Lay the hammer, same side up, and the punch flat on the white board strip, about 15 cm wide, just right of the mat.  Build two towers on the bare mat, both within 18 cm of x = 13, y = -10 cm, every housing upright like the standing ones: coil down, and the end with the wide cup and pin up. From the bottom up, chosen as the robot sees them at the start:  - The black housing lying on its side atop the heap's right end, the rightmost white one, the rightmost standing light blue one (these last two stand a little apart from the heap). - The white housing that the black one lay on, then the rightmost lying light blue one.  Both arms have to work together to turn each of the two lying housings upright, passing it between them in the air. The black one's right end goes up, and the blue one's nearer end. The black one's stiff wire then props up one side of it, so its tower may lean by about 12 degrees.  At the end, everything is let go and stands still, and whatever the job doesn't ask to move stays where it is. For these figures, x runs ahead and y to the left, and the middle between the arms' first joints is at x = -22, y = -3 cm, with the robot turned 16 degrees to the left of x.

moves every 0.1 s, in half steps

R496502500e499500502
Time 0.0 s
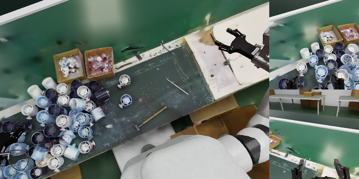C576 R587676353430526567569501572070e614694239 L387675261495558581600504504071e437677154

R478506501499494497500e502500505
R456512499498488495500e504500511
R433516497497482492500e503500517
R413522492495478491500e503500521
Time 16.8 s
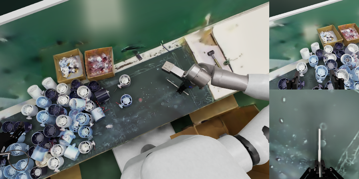C576 R558745313495600503560501580005e634655287 L387675261495558581600504504071e437677154

R501458503e506466510
R499444506e508460511
R499460511
R500484509
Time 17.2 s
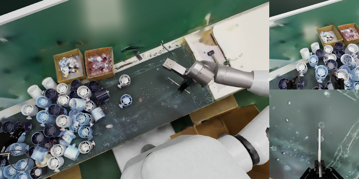C576 R558737313494600504560500580005e635650288 L387675261495558581600504504071e437677154

hold
hold
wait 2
R521498512500506500497
R540498523500512500497
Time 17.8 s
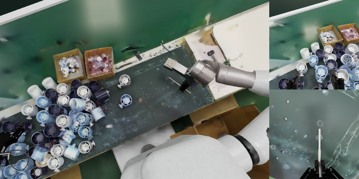C576 R560737314494600503562501579005e636648287 L387675261495558581600504504071e437677154

R561498535503518499497
R566498538503520499497
R571498538501520498497
R544498525500512500497
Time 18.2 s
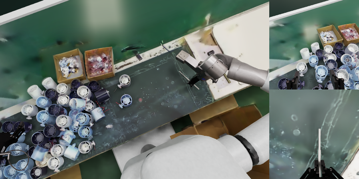C576 R572737320495600505571500571005e641641283 L387675261495558581600504504071e437677154

R545498526501512498497
R554500530500516500497
R572498540501522498497
R549498528501514498497
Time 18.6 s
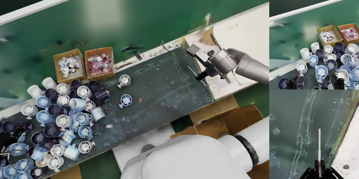C576 R582736326496600505578500563005e643636280 L387675261495558581600504504071e437677154

R547498527503514499497
R556498531502518501497
R572498539501520498497
R550500526501514498497
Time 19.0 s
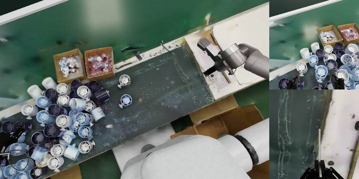C576 R592736332496600506584500554005e644632278 L387675261495558581600504504071e437677154

R546512524500514500497
R553522527500516500497
R549518523499512497497
R524524511498506499497
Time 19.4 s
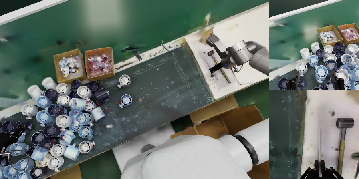C576 R601738336497600507588500547005e644631278 L387675261495558581600504504071e437677154

R511534505
R504526500
R501512498
R500504500500502500514
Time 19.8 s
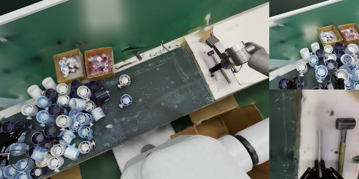C576 R602742337497600506589500546005e644633279 L387675261495558581600504504071e437677154

R500502500500502500509
R500502500500500500506
hold
hold
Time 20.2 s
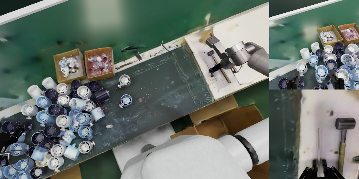C576 R602743337497600506589500546013e644633279 L387675261495558581600504504071e437677154

hold
R500484500
R500466500
R500438504
R499420506
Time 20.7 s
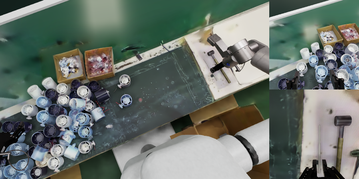C576 R602735336497600505589501546013e644630277 L387675261495558581600504504071e437677154

R501446507
R501478507
R500496500
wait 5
R494500504502500501500e500500500
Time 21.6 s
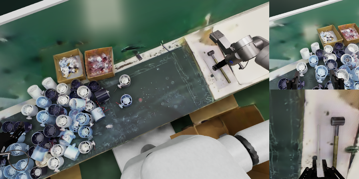C576 R602730337497600506589500546013e645628276 L387675261495558581600504504071e437677154

R473500514505496509500e498504504
R443502526509492518500e496512509
R415502535512488526500e494520513
R392498537515482534500e492526516
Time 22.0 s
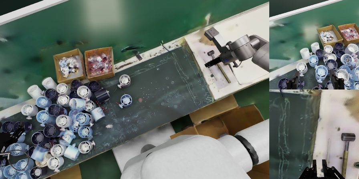C576 R589730343482597513585509552013e644630277 L387675261495558581600504504071e437677154

R374488538517474539500e491528518
R360480529518468542500e489534519
R352470519518464546500e489538519
R352460499517458548500e488542516
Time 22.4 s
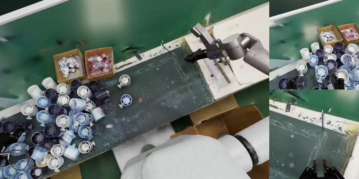C576 R560724348449584517564524573013e642637281 L387675261495558581600504504071e437677154

R364458478516454545500e488544512
R379460456514452540500e487546509
R397462442513450537500e488544507
R417462437513450533500e488542506
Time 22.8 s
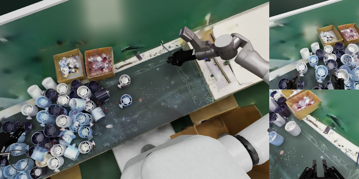C576 R538715341425566505530528591013e640644283 L387675261495558581600504504071e437677154

R439472433511452527500e488538503
R457478436509458522500e490534502
R474486443508466515500e492528498
R485492457506474512500e495522497
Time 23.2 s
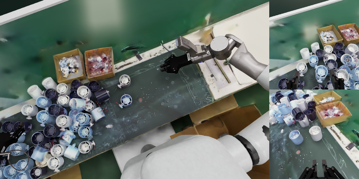C576 R528710327417554483494522597013e638651283 L387675261495558581600504504071e437677154

R493498472504484506500e496514498
R498502490501494503500e498506499
hold
hold
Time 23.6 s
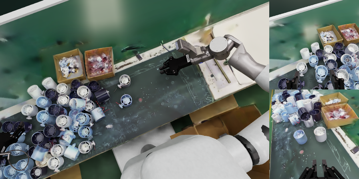C576 R528710325417552480490521597013e638652283 L387675261495558581600504504071e437677154

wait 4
L503500504e499500502
L509504513501504498500e497504507
L520508527501508498500e491508515
L531510541502514496500e484510524
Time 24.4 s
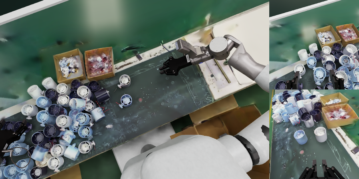C576 R528710325417552480489521597013e638652283 L390677265498558581600503500071e436678156

L545512554502518496500e481510531
L553512565502522496500e476512537
L563512572501526498500e472512544
L572510576501528498500e470510550
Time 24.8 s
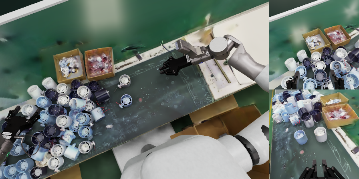C576 R528710325417552480489521597013e638652283 L401680277512558581599500485071e431680163

L582508579500530500500e468508554
L588510577499532502500e466504559
L594510573497534505500e465498561
L595510567497536507500e462494562
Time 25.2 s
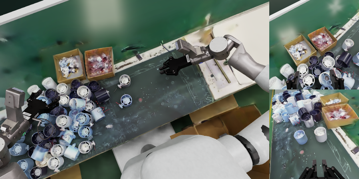C576 R528710325417552480489521597013e638652283 L416682290526559576594500467071e426681173

L595510560494536508500e461488564
L591514552492536512500e463482564
L586518543491534514500e465478561
L579522533492532516500e467474555
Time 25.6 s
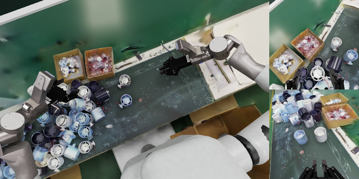C576 R528710325417552480489521597013e638652283 L436686301540567563582505443071e418677186

L570526524491530520500e469470552
L559528517488528521500e470466550
L546528511488526521500e472464546
L533530505489522519500e475464539
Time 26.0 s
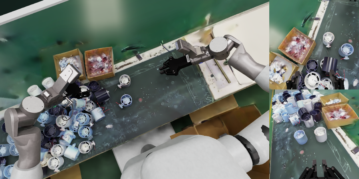C576 R528710325417552480489521597013e638652283 L446692304541576551571509430071e413671195

L524530500489520519500e478466532
L515530496489518519500e482468529
L509526495491514518500e484470524
L503522495492512516500e487472518
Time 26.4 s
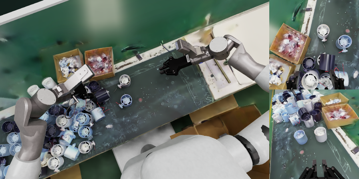C576 R528710325417552480489521597013e638652283 L450698303535585539560512421071e409665201

L498518495494510513500e489478515
L497512496496506509500e493484510
L496508498497504505500e496490505
Le498494504
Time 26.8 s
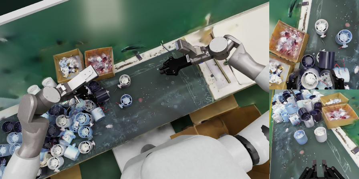C576 R528710325417552480489521597013e638652283 L450701302532588536557513418071e407662202

hold
hold
hold
hold
L504506497494502504500
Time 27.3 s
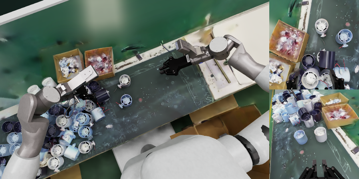C576 R528710325417552480489521597013e638652283 L450701302532588535556512418071e407661203

L506512496489502508500
L509518495482502514500
L512522493476502518500e491448562
L510512498483502512500e488448543
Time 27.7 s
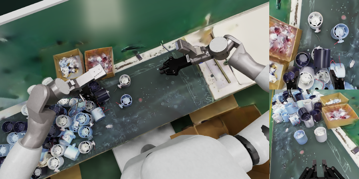C576 R528710325417552480489521597013e638652283 L452705300525594522552506415071e406656212

L500512500484502515500
L504520495478502518500
L508516497482502514500
L504516497482502516500
